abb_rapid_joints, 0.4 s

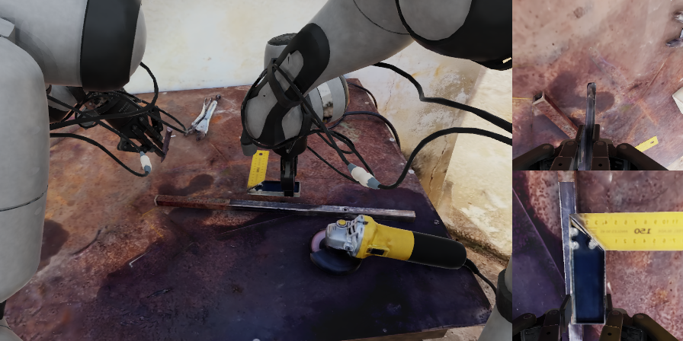R joints 30 18 -7 -128 0 145 -55, 503 -89 61, 0 -4 -100, 98 -22 1, 39. L joints -39 28 44 -113 -58 116 -12, 596 200 121, 1 -50 -87, 76 -56 33, 13. Camera -173 31 710, 75 -5 -66, -9 -100 -3
T_ROB_R: MoveAbsJ [29.7,18.2,-7.5,-128.2,0.4,144.8,-55.1], vmax, fine, tool0;
T_ROB_R: g_MoveTo 39.0;
T_ROB_L: MoveAbsJ [-38.8,28.5,44.3,-113.0,-57.8,116.1,-12.2], vmax, fine, tool0;
T_ROB_L: g_MoveTo 12.8;

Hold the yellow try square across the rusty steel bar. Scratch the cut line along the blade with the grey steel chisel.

T_ROB_R: MoveAbsJ [23.4,21.9,-6.8,-121.7,2.9,142.4,-62.7], vmax, fine, tool0;
T_ROB_R: g_MoveTo 0.0;
T_ROB_L: MoveAbsJ [-43.9,26.7,47.1,-116.0,-51.8,127.8,-7.5], vmax, fine, tool0;
T_ROB_L: g_MoveTo 0.0;
